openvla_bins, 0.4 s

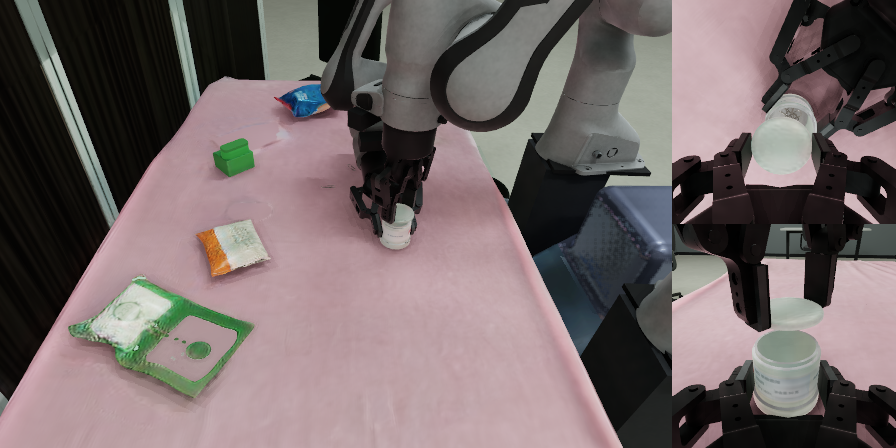R 102 3 753, 12 83 -55, -99 9 -10, 47. L 102 -30 699, -1 76 65, 67 -47 57, 46. Camera 507, 0 -77 -64

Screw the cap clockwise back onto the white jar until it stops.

128 128 128 128 128 128 20 127 130 135 128 128 129 18
